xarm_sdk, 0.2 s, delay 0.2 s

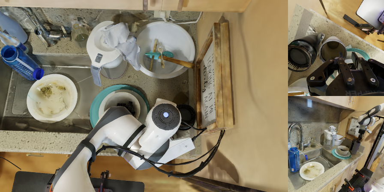R 370 -324 373, -3 3 -100, -50 87 5, 29. Camera 269 -287 1276, 27 1 -96, 6 -100 1
arm.set_servo_cartesian([370.0, -324.3, 373.4, 177.4, -0.7, -150.1])
arm.set_gripper_position(284)

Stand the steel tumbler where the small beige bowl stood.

arm.set_servo_cartesian([369.5, -323.7, 347.6, 178.4, -0.3, -150.0])
arm.set_gripper_position(287)
